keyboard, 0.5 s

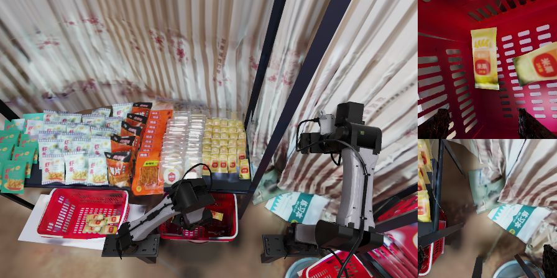R 380 663 428, -2 89 46, 100 1 1, 94. L -112 1180 314, -30 88 36, 88 41 -26, 55. Camera 1415, 2 83 56, 100 -2 0

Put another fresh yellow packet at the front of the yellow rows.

L> a28 f23 w9 i2 q5 l1
